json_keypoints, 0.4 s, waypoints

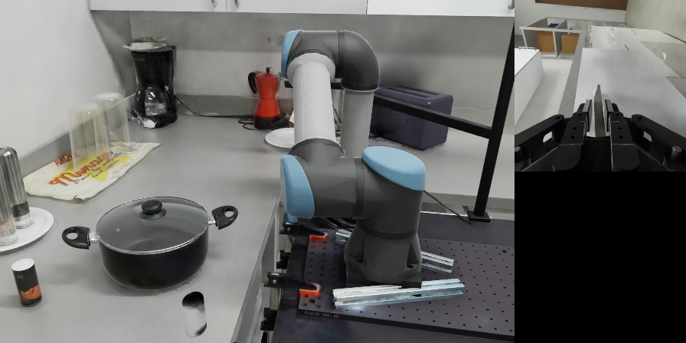R -44 -438 -72, -94 -34 -8, 6 7 -100, 16. Camera 98 818 622, 18 -90 -40, -98 -19 0
{"arm": {"points": [68.3, -397.6, -62.3, -45.3, -439.5, -54.4, -43.0, -436.8, -90.4]}}

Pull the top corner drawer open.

{"arm": {"points": [73.1, -365.3, -65.4, -45.8, -384.1, -43.9, -43.4, -393.3, -90.2]}}
